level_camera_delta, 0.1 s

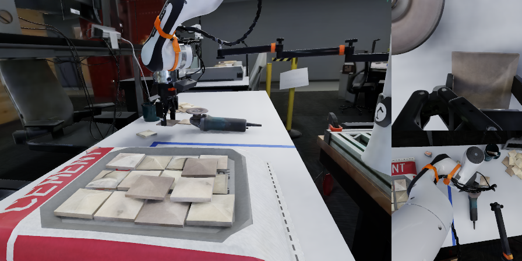R -129 253 904, -5 100 3, -38 1 -92, 74. Camera 310, -2 31 95, 100 6 0

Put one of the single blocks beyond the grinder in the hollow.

R519467401499496499474
